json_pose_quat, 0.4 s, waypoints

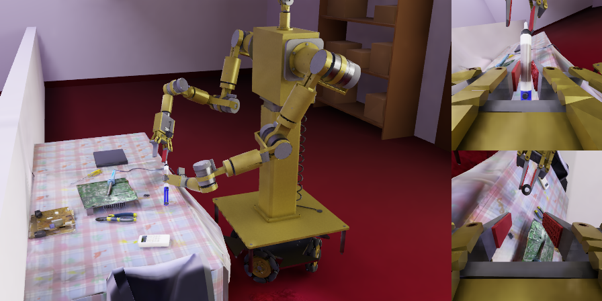R 546 -64 182, 30 65 -70, 71 33 62, 51. L 539 53 127, 22 -94 -25, -92 -12 -36, 18. Base. Camera 917 1823 907, -32 -88 -34, -94 34 0
{"right": {"position": [0.546, -0.064, 0.182], "rotation": [0.018, -0.430, -0.815, -0.388], "gripper": 0.051}, "left": {"position": [0.539, 0.053, 0.127], "rotation": [0.281, 0.516, -0.601, 0.542], "gripper": 0.018}, "base": [0.000, 0.000, 0.000]}

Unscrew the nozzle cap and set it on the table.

{"right": {"position": [0.521, -0.024, 0.184], "rotation": [0.089, -0.424, -0.818, -0.379]}, "left": {"gripper": 0.000}, "base": [0.000, 0.000, 0.001]}
